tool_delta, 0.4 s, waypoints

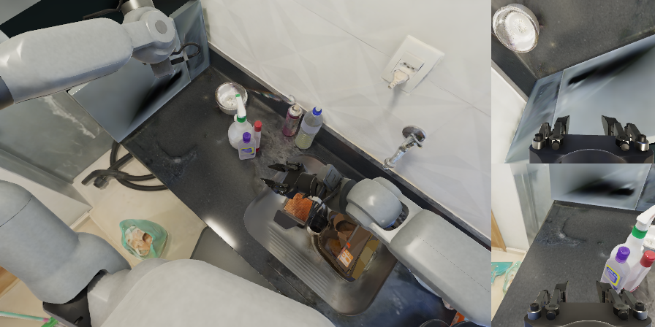R 61 715 255, -63 65 42, 51 -6 86, 42. L -244 608 572, -20 81 55, -92 4 -39, 48. Camera 935, 0 93 37, 100 0 0

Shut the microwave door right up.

R500500500 L505496490500500500501
